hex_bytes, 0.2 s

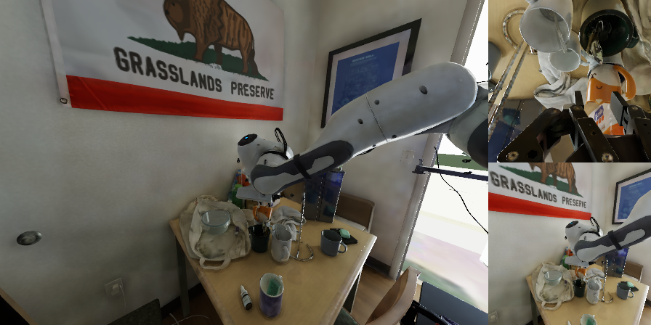R 104 329 629, 28 87 41, -90 9 43, 37. Camera 591, 0 22 98, 100 -2 0

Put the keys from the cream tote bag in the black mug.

7FB7FE80180080080094C
